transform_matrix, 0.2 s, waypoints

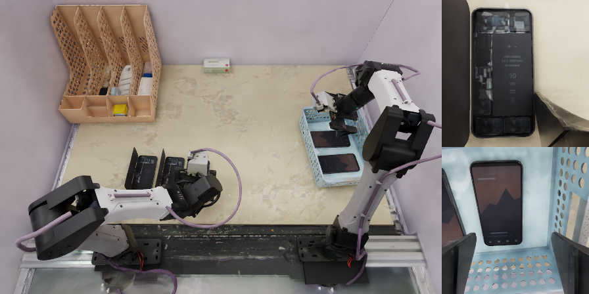R 407 -381 86, 4 34 -94, 100 1 5, 88. L 206 105 25, 74 -4 -67, -9 -100 -4, 72. Camera -111 33 859, 48 -1 -88, -2 -100 1
right matrix: -0.022 0.999 0.045 0.407 0.942 0.006 0.337 -0.381 0.336 0.050 -0.941 0.086; gripper: 0.088
left matrix: 0.662 -0.092 0.744 0.206 -0.088 -0.995 -0.044 0.105 0.744 -0.036 -0.667 0.025; gripper: 0.072

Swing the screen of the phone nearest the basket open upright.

right matrix: -0.029 0.999 -0.014 0.388 0.944 0.032 0.328 -0.385 0.328 -0.004 -0.945 0.076
left matrix: 0.667 -0.116 0.736 0.207 -0.091 -0.993 -0.074 0.101 0.739 -0.018 -0.673 0.014; gripper: 0.062
